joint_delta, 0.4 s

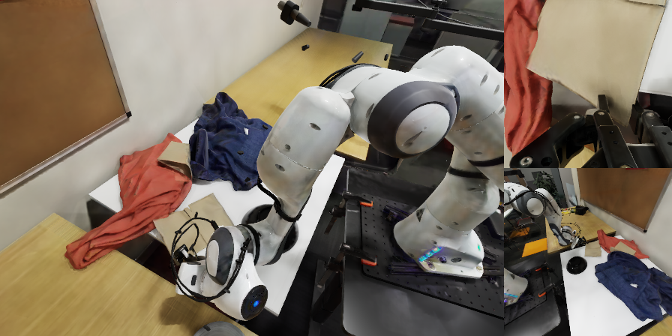R joints 15 61 14 -97 -116 130 56, 659 222 3, 73 -33 -59, -54 24 -81, 24. Camera 408 506 719, 15 -71 -69, -96 -28 8

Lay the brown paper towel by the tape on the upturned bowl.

R499500502500500494501476
